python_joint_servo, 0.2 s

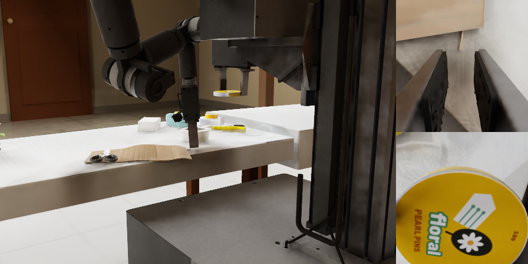R joints 154 -97 35 87 57 -122 -20, 355 -171 150, 1 0 -100, -100 -10 -1, 85. L joints -111 -113 162 -84 -17 109 -136, 277 32 23, -4 -6 -100, 84 -55 0, 15. Camera -644 644 265, 81 -55 -19, -56 -83 0
right.servo_j([2.694, -1.684, 0.613, 1.515, 0.991, -2.130, -0.351])
right.gripper.move(0.085)
left.servo_j([-1.937, -1.972, 2.827, -1.470, -0.303, 1.897, -2.370])
left.gripper.move(0.015)

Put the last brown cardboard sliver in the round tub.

right.servo_j([2.694, -1.689, 0.608, 1.506, 0.989, -2.125, -0.351])
right.gripper.move(0.074)
left.servo_j([-1.936, -1.970, 2.830, -1.461, -0.301, 1.889, -2.367])
